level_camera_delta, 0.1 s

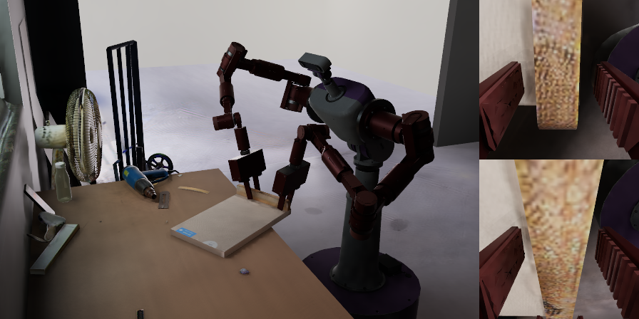R 55 786 1767, 21 96 -17, 62 1 79, 45. L 167 788 1680, -17 98 13, 62 0 79, 45. Base. Camera 832, 0 34 94, 100 0 0

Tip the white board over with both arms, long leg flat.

R500500500500500500501 L500500500500500500499 B500500500
